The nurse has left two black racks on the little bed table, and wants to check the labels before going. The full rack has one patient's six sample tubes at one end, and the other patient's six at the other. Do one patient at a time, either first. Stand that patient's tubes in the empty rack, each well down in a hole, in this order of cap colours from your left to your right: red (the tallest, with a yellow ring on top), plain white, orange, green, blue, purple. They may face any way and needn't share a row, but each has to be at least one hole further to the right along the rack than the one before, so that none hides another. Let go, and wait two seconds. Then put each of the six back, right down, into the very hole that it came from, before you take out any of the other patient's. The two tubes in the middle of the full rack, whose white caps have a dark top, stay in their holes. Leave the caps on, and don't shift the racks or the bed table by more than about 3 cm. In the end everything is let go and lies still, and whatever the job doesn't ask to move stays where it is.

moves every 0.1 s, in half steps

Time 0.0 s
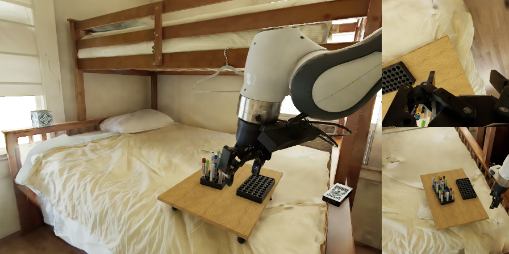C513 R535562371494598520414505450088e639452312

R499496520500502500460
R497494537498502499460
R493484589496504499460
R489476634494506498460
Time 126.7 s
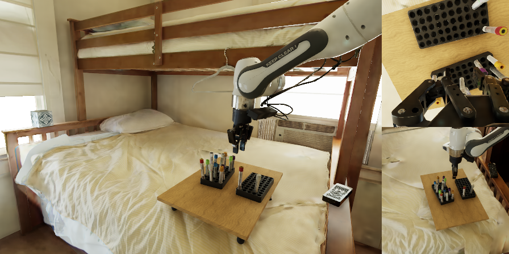C513 R553568444500600505428503431041e624461354

R573512321507414504500
R560510352507428504500
R549508379507440504500
R531506419506460505500
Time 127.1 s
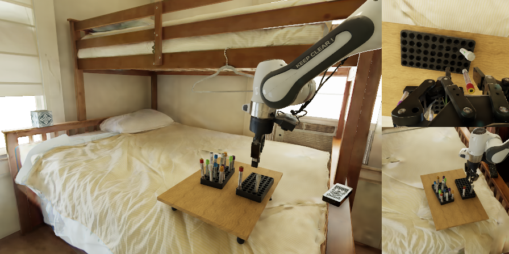C513 R563571423498600507456505410041e630454335

R515506448505476504500
R499500473502486504500
R488494490500492506500
R481490497500494506500
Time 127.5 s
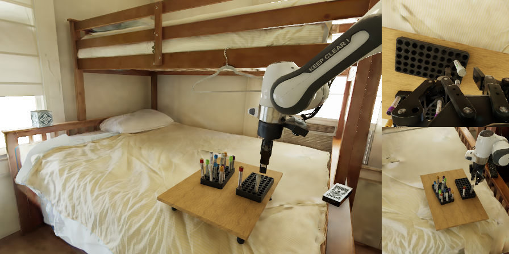C513 R566573418498600508461507408041e632453329

R477488502499494507500
R477488502498494506500
R477488502499496504500
R482488503
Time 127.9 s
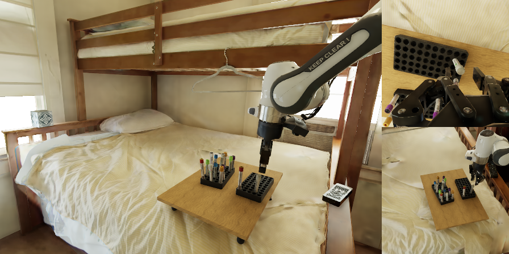C513 R565573417497600508462506408041e632453328

R485490503
R490494505
R496498505
R502500504
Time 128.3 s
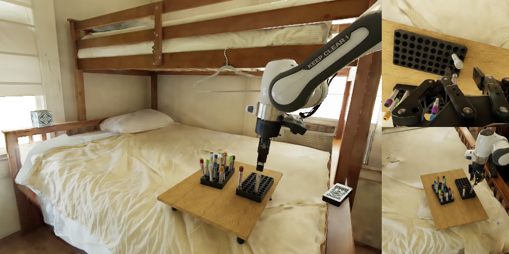C513 R563571418495599509463506407041e632453328

R503504503
R503504500
R501504498
R500504497
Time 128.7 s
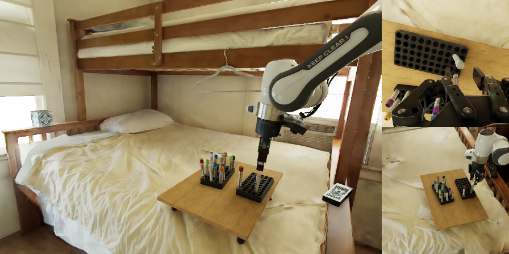C513 R564571418495600509463506407041e632453328

hold
hold
hold
hold
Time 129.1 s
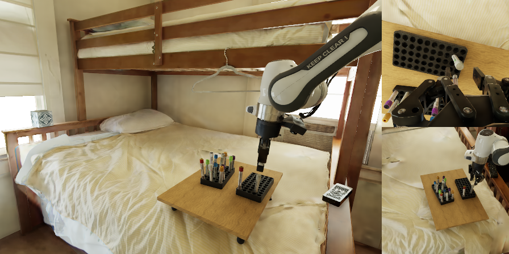C513 R564572418496600508463506407041e632453329

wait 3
R498514506
R494528510
R494548513
R491564516
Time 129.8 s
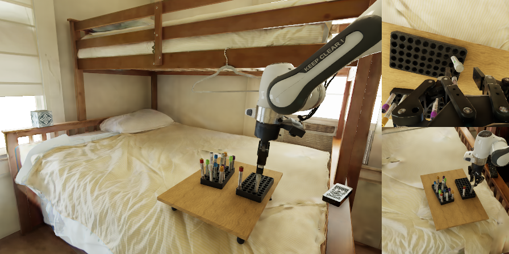C513 R563575418496600506463504407041e631453332

R496560515
R497550510
R499530507506500500500
R499514507507500498500
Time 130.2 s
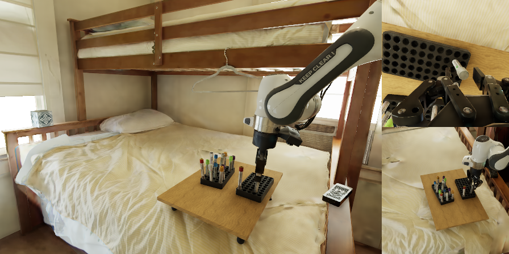C513 R563582418496600505464503407041e629454337

R499506507508500499500
R499502507508502499500
R499502507507502501500
R500502506507502501500
